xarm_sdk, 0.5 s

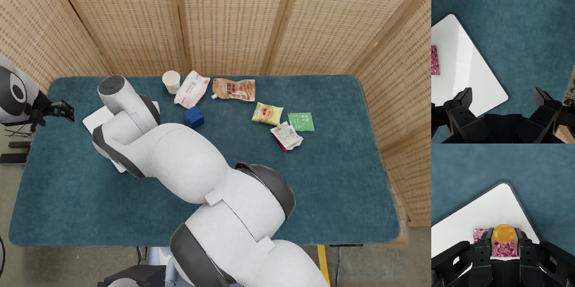R 556 226 57, -1 0 -100, -98 -19 1, 27. L 549 475 189, -1 0 -100, -17 99 1, 85. Camera 212 -34 882, 36 -1 -93, 1 -100 1
right.set_servo_cartesian([556.0, 225.7, 57.1, 179.6, 0.3, -79.3])
right.set_gripper_position(275)
left.set_servo_cartesian([549.2, 475.5, 189.2, 179.7, -0.8, -170.4])
left.set_gripper_position(850)

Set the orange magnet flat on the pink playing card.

right.set_servo_cartesian([559.8, 257.7, 28.4, 179.7, 0.3, -79.4])
right.set_gripper_position(0)
left.set_servo_cartesian([549.2, 475.5, 189.2, 179.6, -0.8, -170.4])
